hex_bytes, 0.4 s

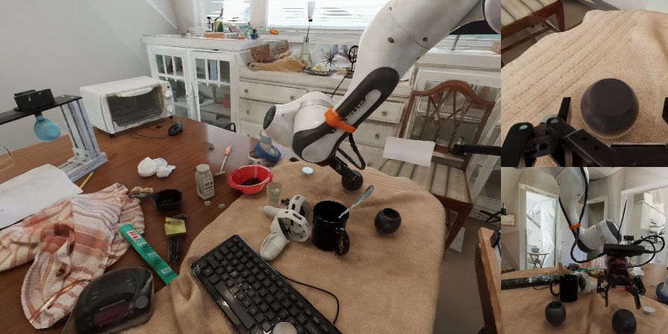R 316 439 707, 78 60 18, 23 -1 -97, 88. Camera 503, 0 51 86, 100 0 0

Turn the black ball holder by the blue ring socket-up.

7A48128F57E280E802014
